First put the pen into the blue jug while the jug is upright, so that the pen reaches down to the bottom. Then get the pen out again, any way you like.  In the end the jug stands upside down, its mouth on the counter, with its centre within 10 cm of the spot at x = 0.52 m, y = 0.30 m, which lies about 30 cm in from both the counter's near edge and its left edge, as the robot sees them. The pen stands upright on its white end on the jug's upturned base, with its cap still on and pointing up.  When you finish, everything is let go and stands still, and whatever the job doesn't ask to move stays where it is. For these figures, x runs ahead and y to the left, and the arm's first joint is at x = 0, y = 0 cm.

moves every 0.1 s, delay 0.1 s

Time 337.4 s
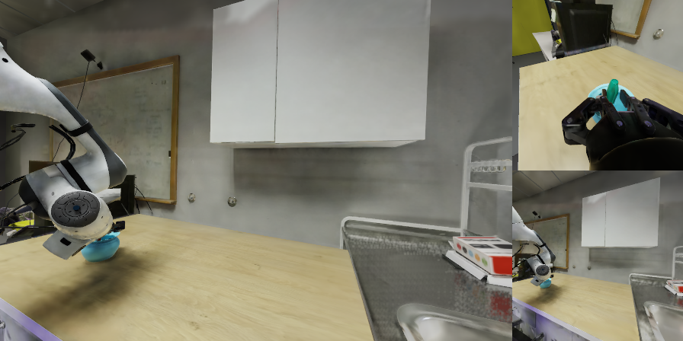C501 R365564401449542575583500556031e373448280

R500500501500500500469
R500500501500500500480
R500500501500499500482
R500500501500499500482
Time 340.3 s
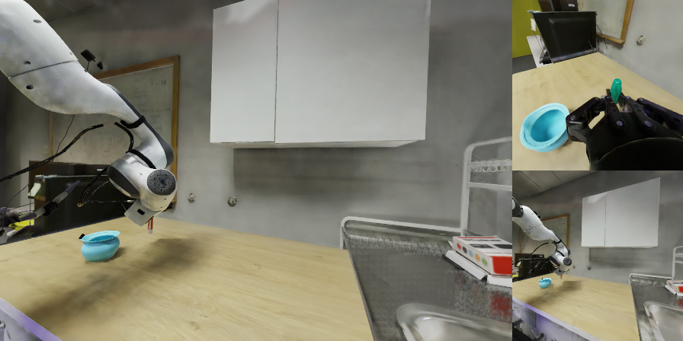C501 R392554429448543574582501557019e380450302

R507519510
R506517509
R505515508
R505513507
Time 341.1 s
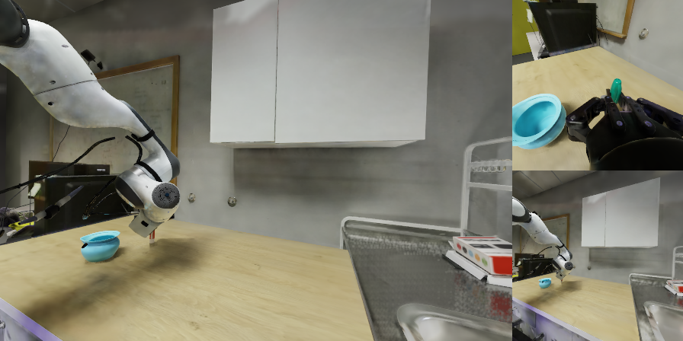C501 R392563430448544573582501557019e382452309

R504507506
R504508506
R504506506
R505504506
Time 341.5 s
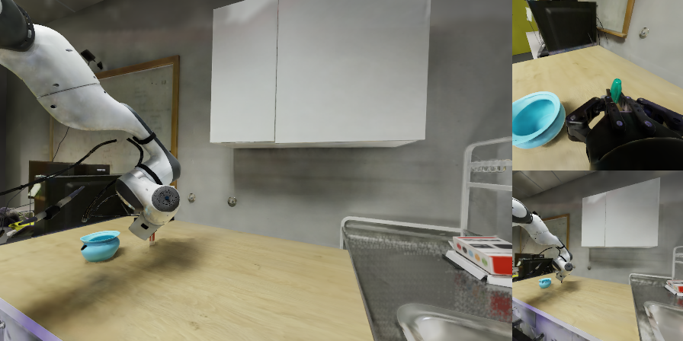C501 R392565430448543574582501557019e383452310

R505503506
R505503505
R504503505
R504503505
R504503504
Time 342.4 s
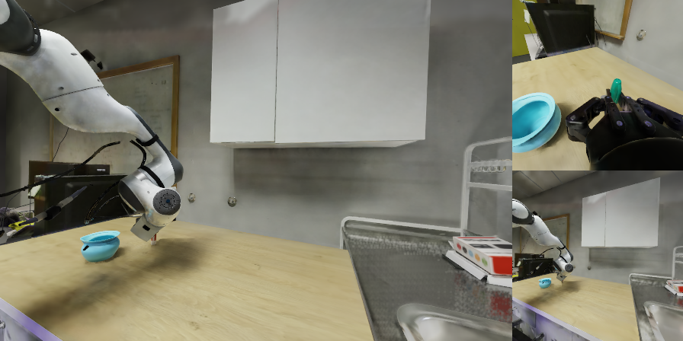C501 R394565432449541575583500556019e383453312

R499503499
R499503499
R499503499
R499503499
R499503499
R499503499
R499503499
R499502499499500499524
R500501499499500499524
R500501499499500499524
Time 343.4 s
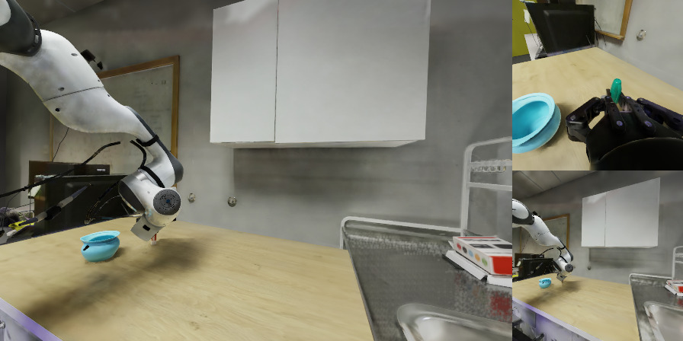C501 R394566432449542575583500556028e383453313

R500497499500500500514
R507482491
R513469483
R518455474
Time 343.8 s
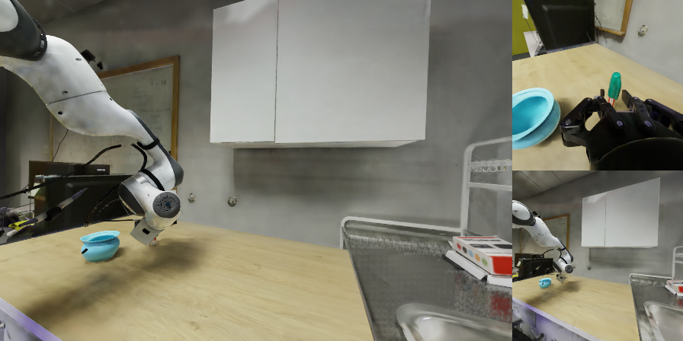C501 R395567431449543574583500556043e383453312

R519444467501499500500
R511444466502495498500
R502448468503490497500
R492463472504484494500
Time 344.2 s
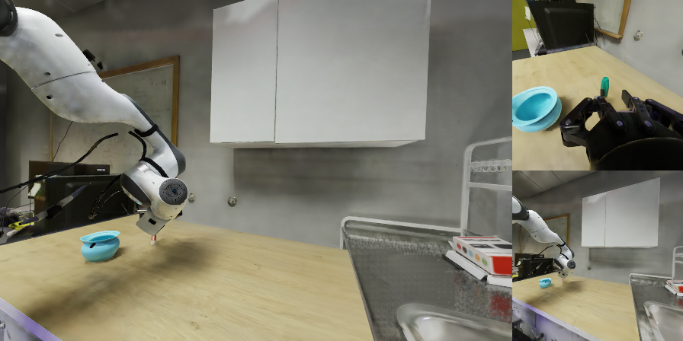C501 R401556425449545574581495559043e383451304

R486478476505480493500
R484488480505477491500
R485493483506475489500
R488494487506475488500
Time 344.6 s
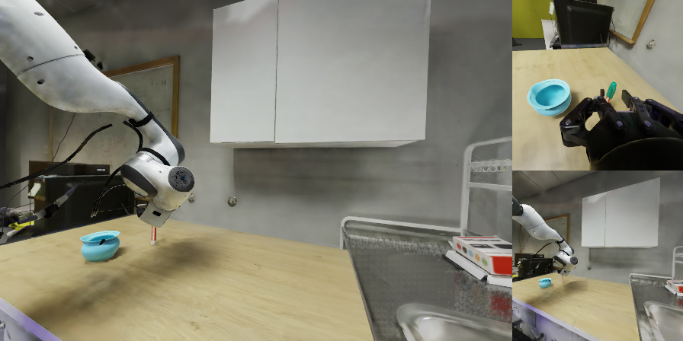C501 R398553420440547565567484573043e382450300

R491495489506474488500
R492496490506474488500
R493497490506474488500
R493497490506474488500
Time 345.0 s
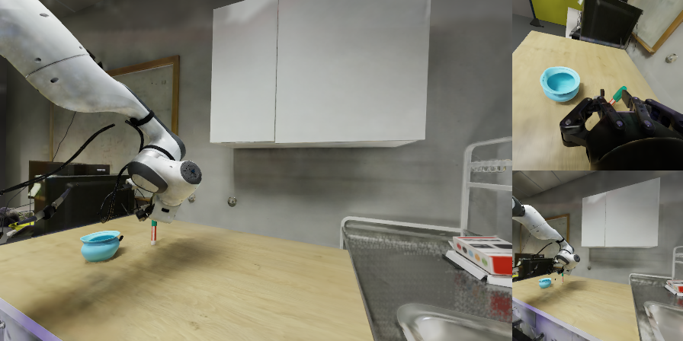C501 R394554418433552553544471585043e383450302

R493497489506474488500
R492497490506474487500
R491497490505474487500
R490497490505474487500
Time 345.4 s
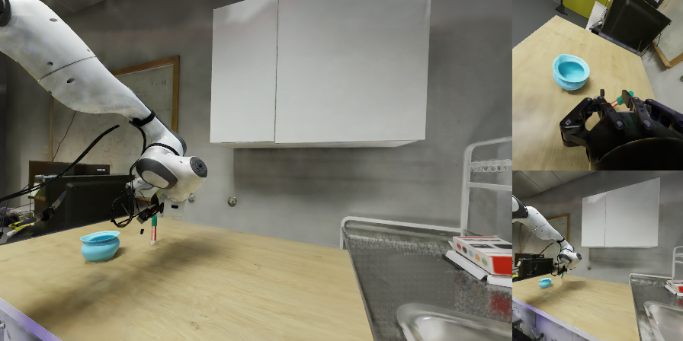C501 R393555415430559540519461590043e384451305

R490497490505474487500
R491497489505474487500
R491497489505474486500
R492497489505474486500
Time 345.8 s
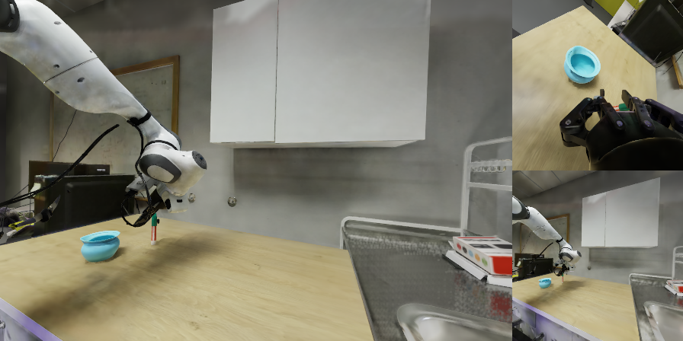C501 R390557414431567527491455589043e383451306

R492497488504474486500
R492497488504474486500
R493497488504474486500
R494497488504474486500
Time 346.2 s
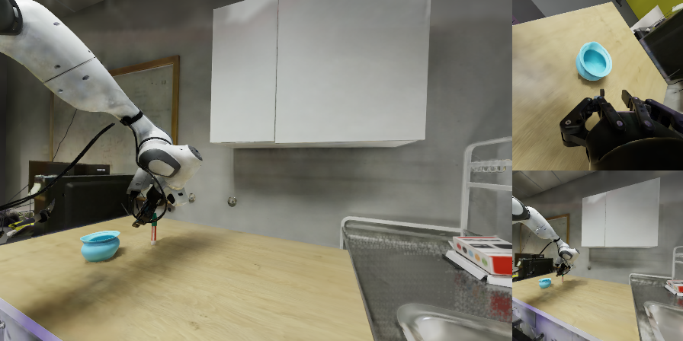C501 R387558412436575515463453580043e382451307

R495496488505475486500
R495496488505475486500
R496496489505475485500
R497495489506475484500
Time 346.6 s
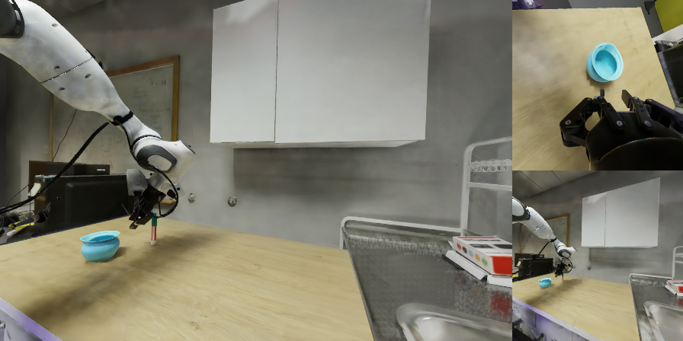C501 R384560409444582503439456565043e380451307

R497494490507476484500
R497493489507476484500
R497493488507476484500
R497494487507476483500
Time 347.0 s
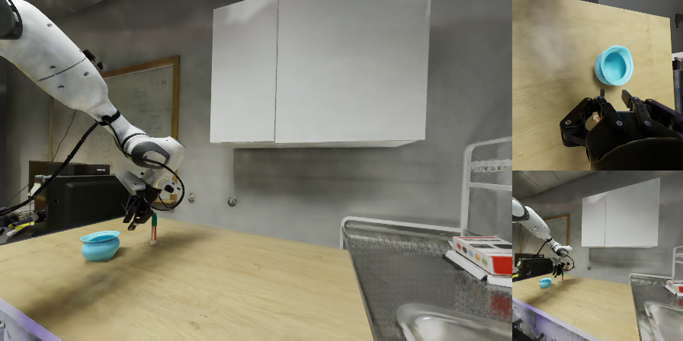C501 R382561408456590496419462545043e379451307

R497495486508477483500
R497496484508477484500
R498495483508476484500
R498495482508476484500
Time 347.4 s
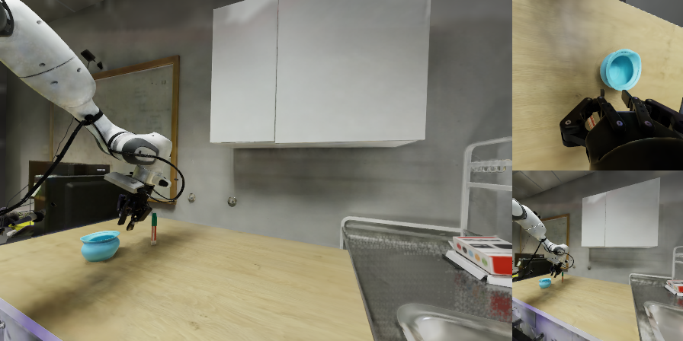C501 R379562407470595493406472522043e376450304

R499495483508476484500
R498495483508477484500
R499495484508478485500
R501494485506483488500
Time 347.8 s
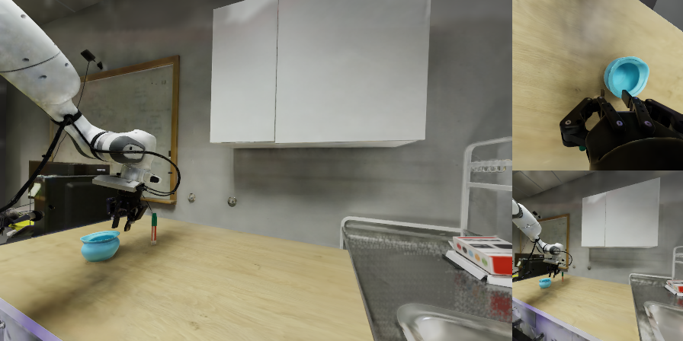C501 R377563405485599494401485497043e374449301

R501493485506483488500
R502494486507482487500
R502493487506485489500
R503493488505491492500
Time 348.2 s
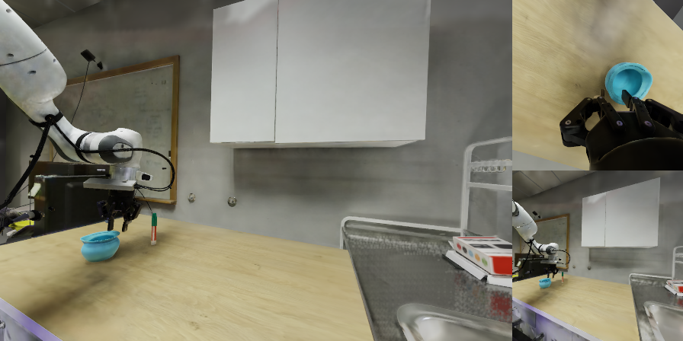C501 R375564404496600497402495480043e373448297

R505491490504495495500
R507491492503498496500
R508491492502498497500
R508492493502499497500
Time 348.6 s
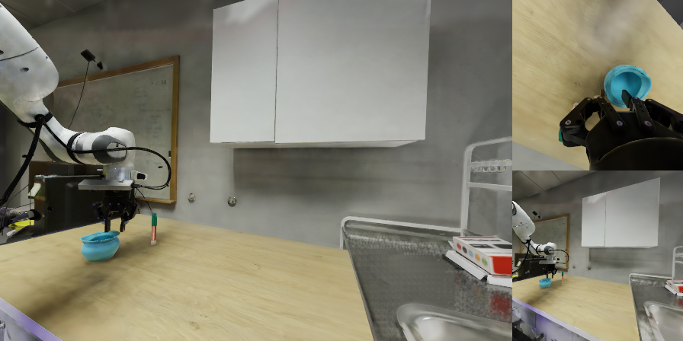C501 R375564403498600498403498476043e372448295

R506492493502499498500
R505494495
R503497497
hold
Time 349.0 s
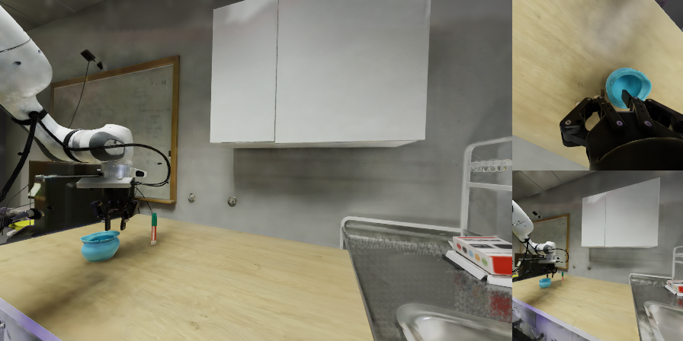C501 R377561401500600500403500475043e372448292

hold
R499502502
R499502502
R499502502
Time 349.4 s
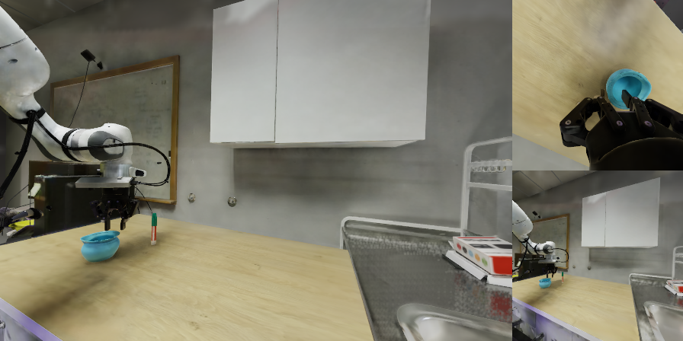C501 R377561401500600500403500475043e372448291

R499502502
R500502502
R500501502
R500501502
R500500502
R500500502
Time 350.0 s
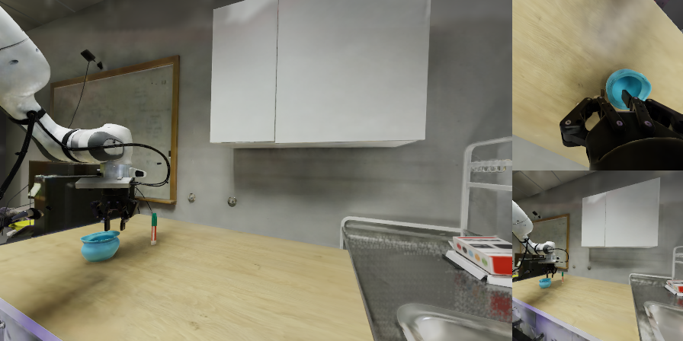C501 R377562401500600500403500475043e372448291

R500499502
R500499502
R500499502
R499501505500494500500
R499504508500487500500
R498507510500482500500
R498510511500480500500
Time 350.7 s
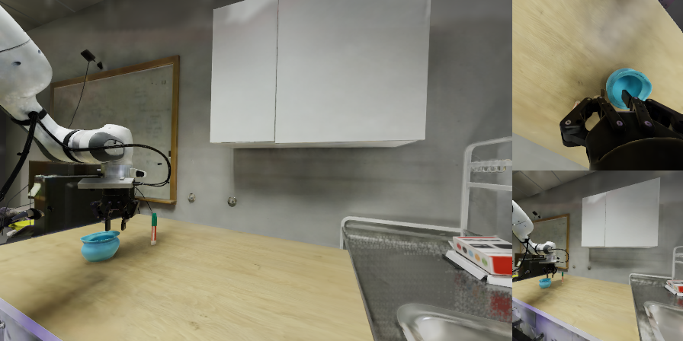C501 R376563402500600500406500466043e372448293

R499516509499484500500
R499521507499487500500
R500525504499492499500
R500527503500496499500
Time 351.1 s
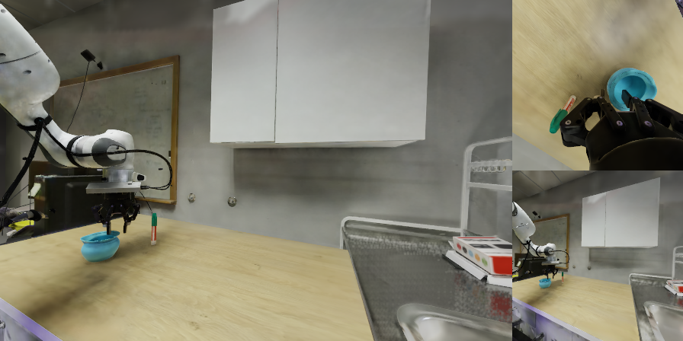C501 R376568405500600500412500453043e373449298

R500524501
R500521499
R501514496
R501508495
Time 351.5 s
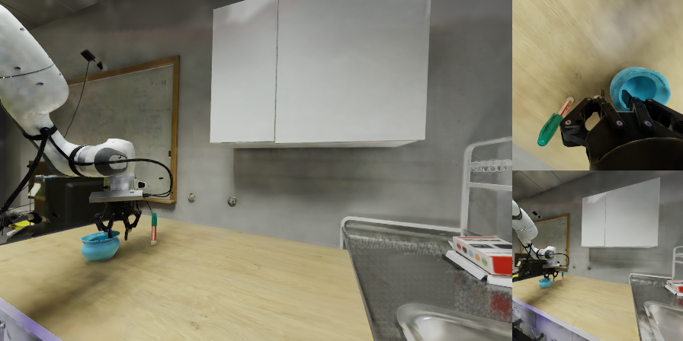C501 R376574406500600500412500452043e373449302

R501503495500499500460
R501501495501499500460
R501500495501499500462
R500500495500500500472
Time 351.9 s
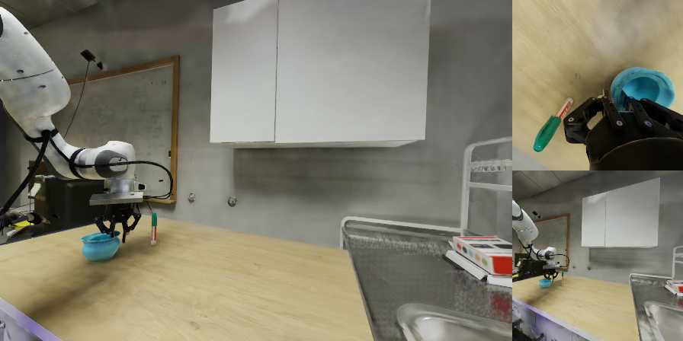C501 R376575406500600500412500452018e373450303

R500499495500500500482
R500498496500500500485
R500498496500500500485
R500498497500500500485
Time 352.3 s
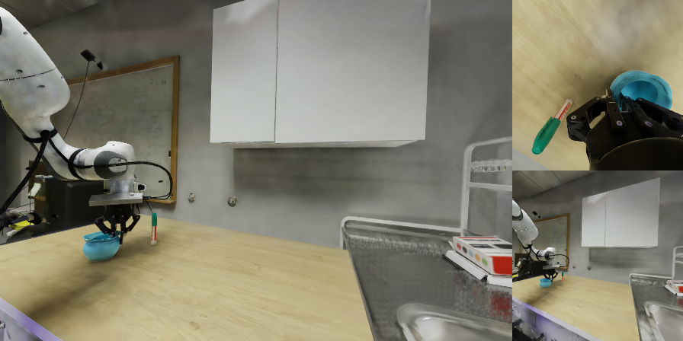C501 R376575405500600500412500452016e373449303

R500498499
hold
hold
hold
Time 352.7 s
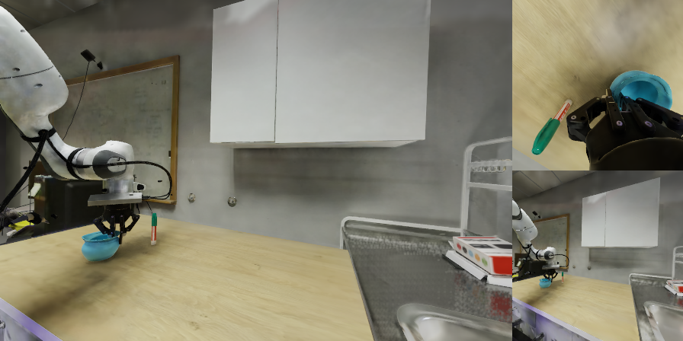C501 R376575405500600500412500452016e373449302

R499486502500500498490
R498473503501501497490
R493468507502503491490
R487468510503506485490
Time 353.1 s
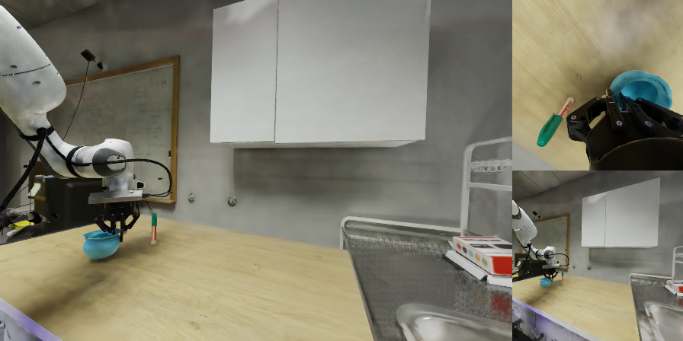C501 R376571406503600502413504451016e372449300

R481475514504509480490
R477482517504511477490
R478487519504512476490
R480489522505512475490
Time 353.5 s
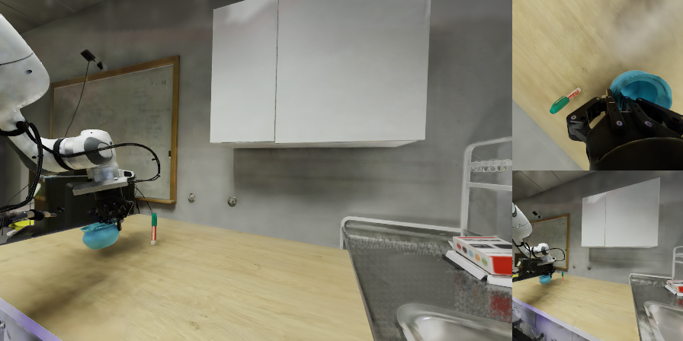C501 R371564409525597508413526457016e370449298

R481491525505513475490
R481492527505513475490
R480493529505513475490
R479493530506513475490
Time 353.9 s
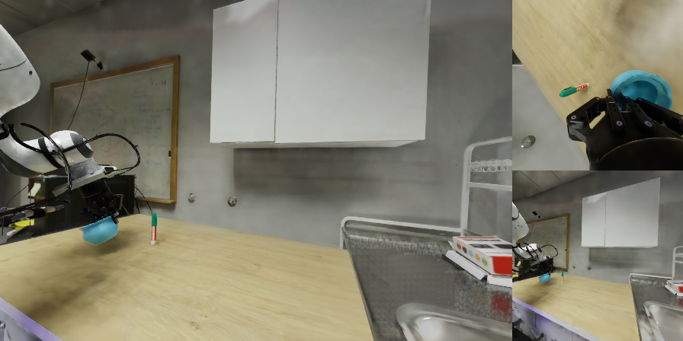C501 R366560413549586510420550467016e367450304

R478494530506513474490
R477494530507513474490
R477495530507513474490
R476495530507513474490
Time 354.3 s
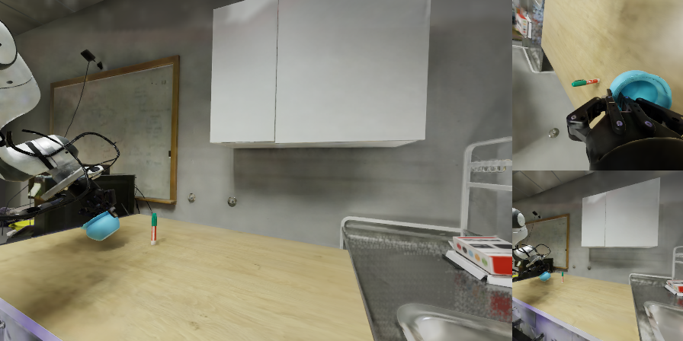C501 R361556419571570511433571479016e361455316

R476495529507513474490
R475496529507513474490
R475496528507513475490
R475497528507513475490
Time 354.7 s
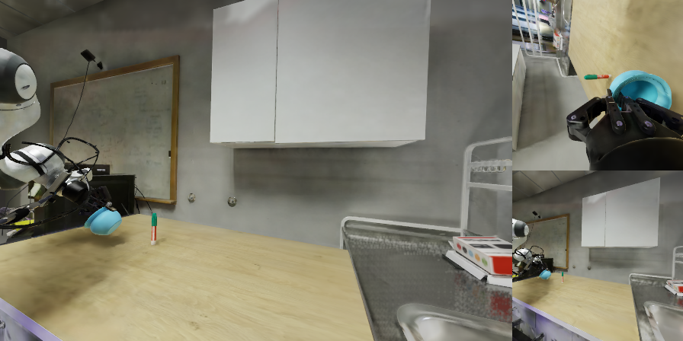C501 R355552425587548508453587489016e352464330

R479503524506512478490
R481509521506511481490
R487519515504509487490
R491524510503508492490
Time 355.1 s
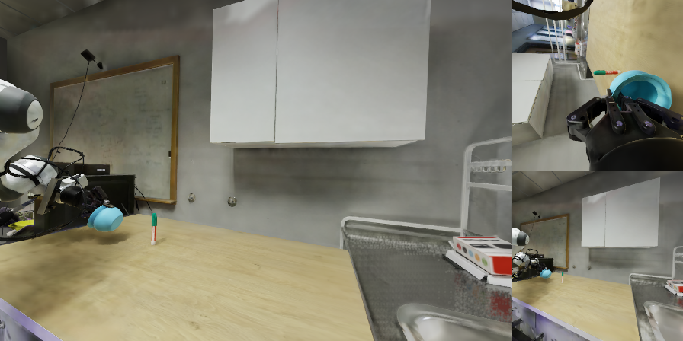C501 R350552430595530504470595497016e343476340

R495523506502506495490
R497520504501505497490
R497516502501504498490
R497514501501504498490
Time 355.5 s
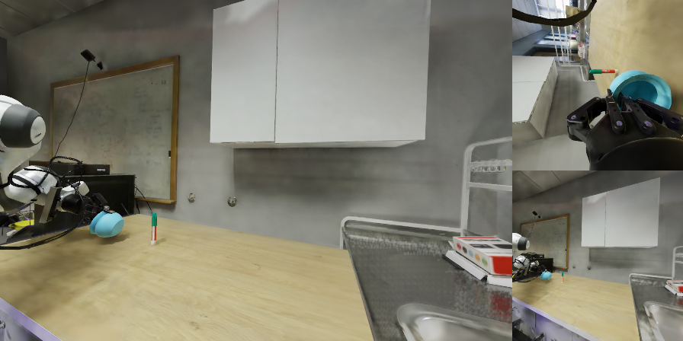C501 R350558432596528502472596498016e340482344

R497513500501504498490
R497513500501504498490
R497514500501503498490
R497514499501503499490
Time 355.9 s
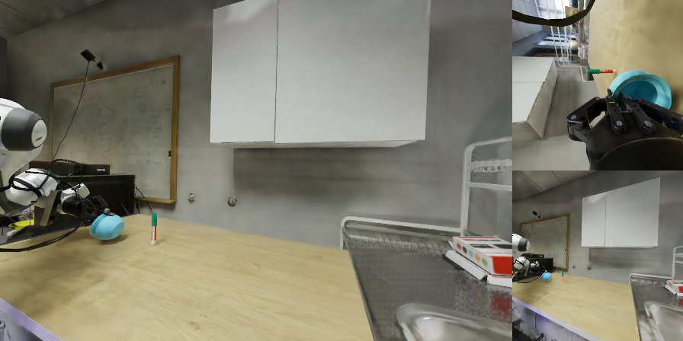C501 R350560432596527502473596499016e340484345

R497511499501503499490
R497509500501503499490
R497507500501503499490
R497507500501503499490
